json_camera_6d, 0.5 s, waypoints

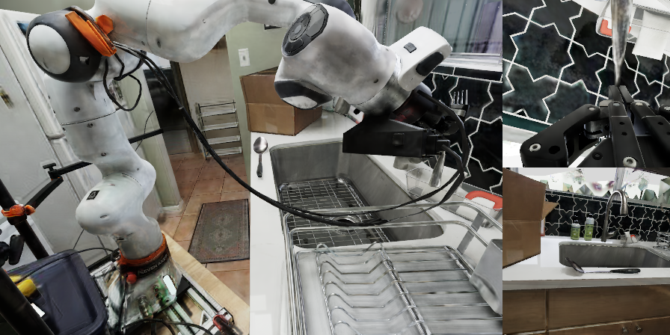R 355 -60 451, 85 34 40, -39 -11 91, 4. Camera 707, -12 -89 -44
{"arm": {"position": [0.355, -0.060, 0.451], "rotation": [-0.355, 0.934, -0.040, -0.391, -0.109, 0.914], "gripper": 0.004}}

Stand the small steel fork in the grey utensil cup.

{"arm": {"position": [0.401, -0.046, 0.362], "rotation": [-0.353, 0.913, 0.205, -0.163, -0.277, 0.947], "gripper": 0.000}}
